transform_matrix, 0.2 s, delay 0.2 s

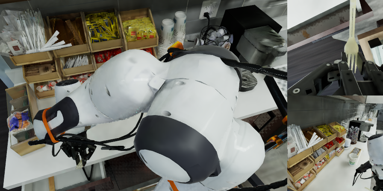R 223 308 127, -38 14 -91, -44 -90 5, 22. Camera -100 158 904, 58 -19 -79, -30 -95 1
matrix: 0.811 -0.443 -0.382 0.223 -0.423 -0.895 0.139 0.308 -0.403 0.049 -0.914 0.127; gripper: 0.022

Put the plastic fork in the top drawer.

matrix: 0.752 -0.020 -0.659 0.154 -0.019 -1.000 0.009 0.412 -0.659 0.006 -0.752 0.104; gripper: 0.000
